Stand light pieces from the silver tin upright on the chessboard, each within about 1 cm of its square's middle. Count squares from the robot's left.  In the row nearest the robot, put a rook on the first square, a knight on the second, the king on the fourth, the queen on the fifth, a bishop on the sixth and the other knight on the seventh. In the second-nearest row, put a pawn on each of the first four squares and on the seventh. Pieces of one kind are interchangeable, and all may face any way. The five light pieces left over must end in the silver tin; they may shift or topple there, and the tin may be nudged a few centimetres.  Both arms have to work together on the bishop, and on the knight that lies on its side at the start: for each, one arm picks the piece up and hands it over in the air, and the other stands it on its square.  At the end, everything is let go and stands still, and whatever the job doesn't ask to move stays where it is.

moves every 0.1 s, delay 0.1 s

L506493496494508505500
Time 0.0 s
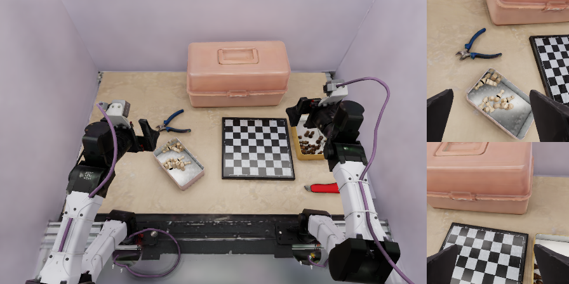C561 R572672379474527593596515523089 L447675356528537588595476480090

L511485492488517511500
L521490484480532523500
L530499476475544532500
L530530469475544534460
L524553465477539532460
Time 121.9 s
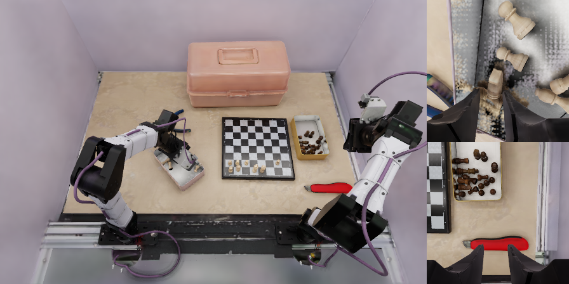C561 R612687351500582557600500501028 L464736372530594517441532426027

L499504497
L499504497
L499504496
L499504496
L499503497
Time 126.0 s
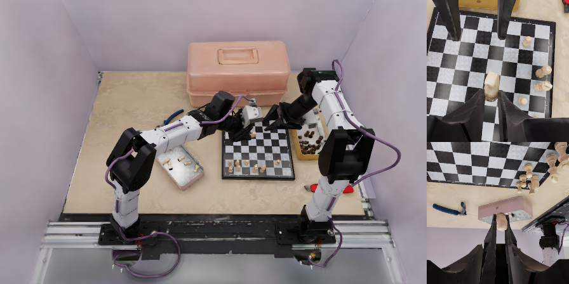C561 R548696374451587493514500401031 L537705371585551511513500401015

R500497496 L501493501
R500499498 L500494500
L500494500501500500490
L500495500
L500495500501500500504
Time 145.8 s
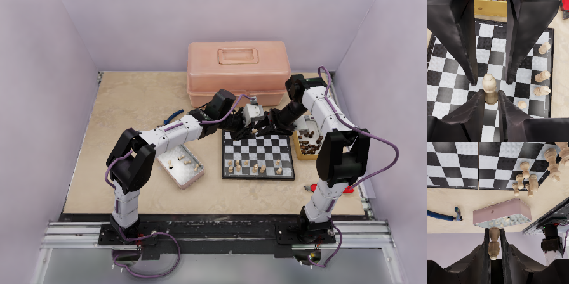C561 R541701371453588491513497401029 L538703371586549511513500401015

R497501503
R498501502
hold
hold
hold
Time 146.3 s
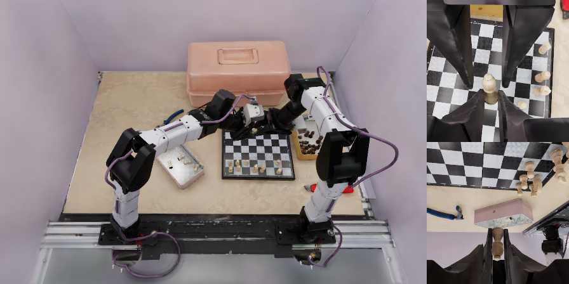C561 R540701372453588493514499401029 L538703371586549511513500401015

hold
hold
R500500499500501500478
R500500499500500500478
R500500499500500500485
R500499500500500500495
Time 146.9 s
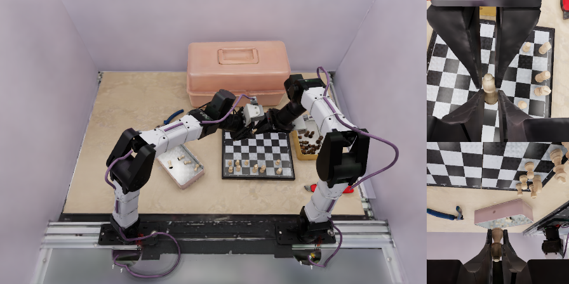C561 R540702371453588493514499401013 L538703371586550511513500401015

R500499500500500500495
R500499500500500500495
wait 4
L500500500501500500519
L500500500501500500519
L499500500500500500515
hold
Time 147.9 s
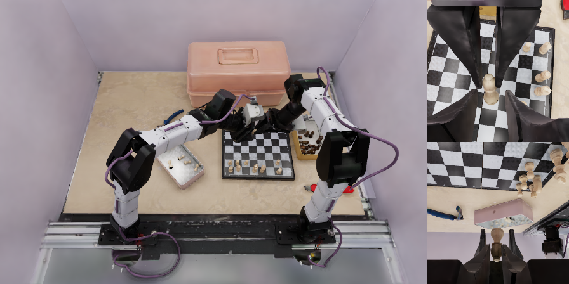C561 R540702371453588493514499401013 L538703371586550512513500401033

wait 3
L498498499
L496496498
L490491497
L486488496
R510495489501499493490 L470482494499497504500
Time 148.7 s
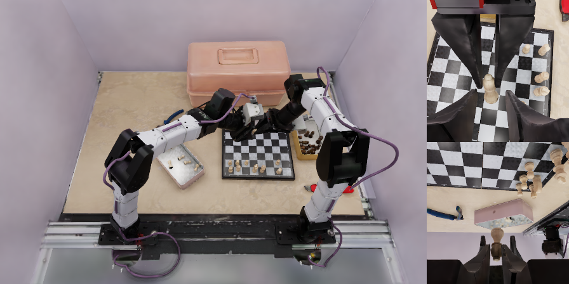C561 R540702371453588493514499401013 L537700370587548512513501401034

R519490477502499485490 L457480494498495507500
R537496454504498471490 L432487491495489515500
R552506436505497460490 L412499488492483523500
R554534434502497459490 L392529485487477531500
R552554446501498461490 L380555482483473537500
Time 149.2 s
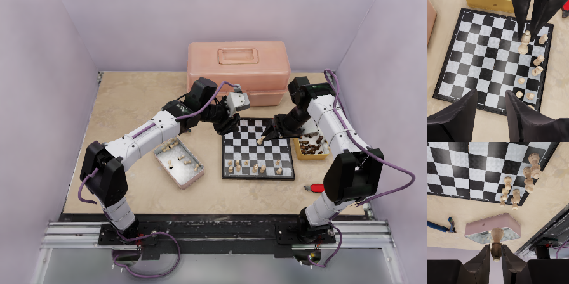C561 R550698355478597501517505402012 L515684369580555525527505404034

R537568472499500472490 L378581481478472539491
R524572494499501482490 L381593481476473539491
R513562511503501490490 L400593483478478533494
R508555516504501494490 L417587484481482527500
R505544514503501496490 L447569487487489518500
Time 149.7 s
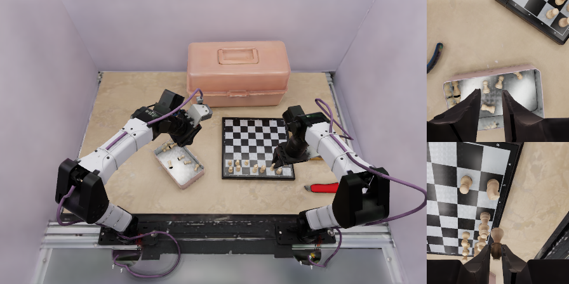C561 R558717345498600498519498402012 L478706364546583531555501417025

R504535512502501497490 L470555491492495511500
R504525509501500497490 L487536497496499506500
R505519506500500497490 L494525500497500504500
R505517503499500496490 L495519500497500504500
R506516500498500496490 L494520498496500504500
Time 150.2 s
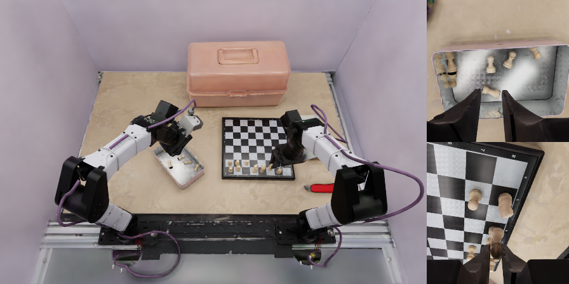C561 R558723349498600503518503402012 L469717362536588529561502421025

R506516499497500496490 L494520497495500504500
R506516498497500496490 L494520496495500504500
R505514498497500497490 L494519495495500504500
R504508499 L495515495496500503500
R502502501 L497507498
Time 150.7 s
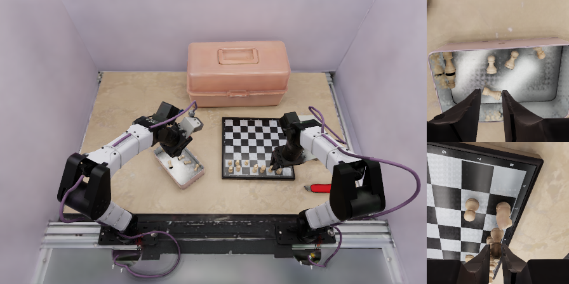C561 R559727348501600500518500402012 L468722361533591526561501421025

R501500501
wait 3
R501502500 L500502500
R501504500 L501505501
R501505500 L501513502
R500507500 L501520503499499500500
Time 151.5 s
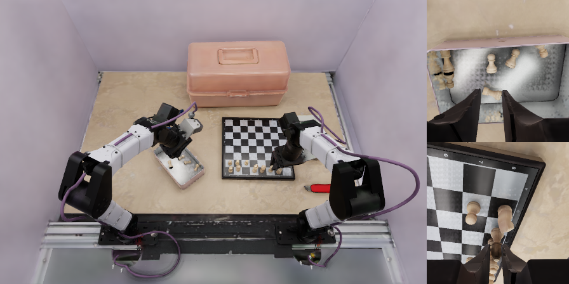C561 R559728348501600501518500402012 L468723361533591526561501421025

R500505500 L501526503
R500503501 L502528504
L503526505
L503524505
R500501500500500500520 L504518506503499499500
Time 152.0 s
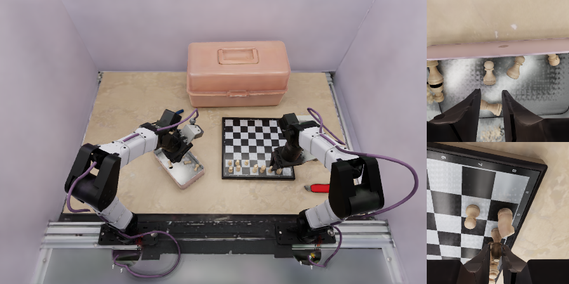C561 R559729349501600500518500402012 L468734361532592524561499421025

R500501499500500500520 L503512505503499499500
R500492499500500500518 L503505505
R500483499 L503501504
R500461499 L503500502
R500440500
